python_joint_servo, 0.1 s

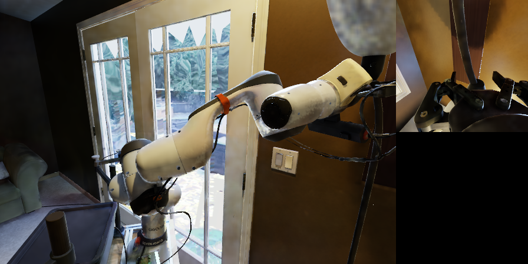R joints 70 -55 -66 -91 10 162 -58, 599 -371 807, 97 19 16, -19 98 0, 82. Camera 30 -791 813, 21 95 -25, 98 -22 0
arm.servo_j([1.222, -0.964, -1.153, -1.589, 0.183, 2.831, -1.015])
arm.gripper.move(0.082)

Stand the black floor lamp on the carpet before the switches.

arm.servo_j([1.215, -0.963, -1.145, -1.594, 0.186, 2.838, -1.007])
arm.gripper.move(0.040)
